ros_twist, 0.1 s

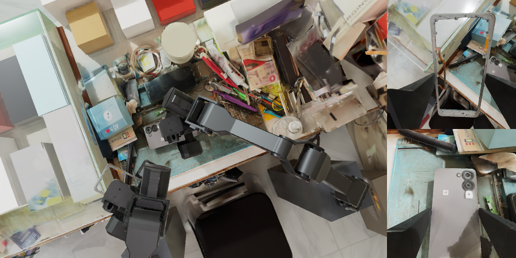R 358 103 36, 2 52 -86, 100 -6 -2, 69. L 240 251 215, 33 29 -90, 63 -78 -3, 71. Camera 265 73 1220, 6 -3 -100, -37 -93 0

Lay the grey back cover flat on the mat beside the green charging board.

right_twist: {linear: {x: 0.055, y: -0.016, z: -0.002}, angular: {x: 0.01, y: 0.00, z: 0.05}}
right_gripper: {position: 0.065}
left_twist: {linear: {x: 0.000, y: 0.000, z: 0.000}, angular: {x: 0.00, y: 0.00, z: 0.00}}
left_gripper: {position: 0.063}
